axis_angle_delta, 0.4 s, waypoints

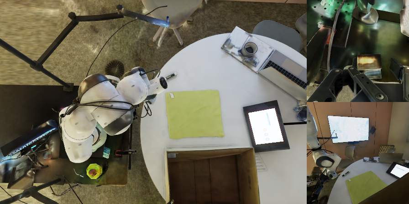R 167 230 67, -64 -17 -75, -25 97 -1, 61. Camera 353 -4 1370, -1 18 -98, 100 6 0

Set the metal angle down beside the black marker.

position: 0.1 -0.6 -0.5; rotation: 0.23 -0.58 0.78 2.5; gripper: 6.2
